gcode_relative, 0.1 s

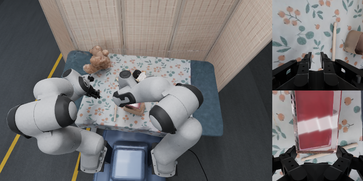R 357 46 129, -1 3 -100, -96 28 1, 83. L 360 266 137, 1 -34 -94, 0 -94 34, 20. Camera -153 -41 1196, 48 1 -88, 4 -100 1

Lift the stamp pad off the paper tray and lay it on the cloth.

T1 G91 G1 X0.0 Y0.0 Z0.0 A0.1 B-0.2 C-0.1 S42.8
T2 G91 G1 X0.0 Y0.0 Z0.0 A0.0 B0.0 C0.0 S20.5
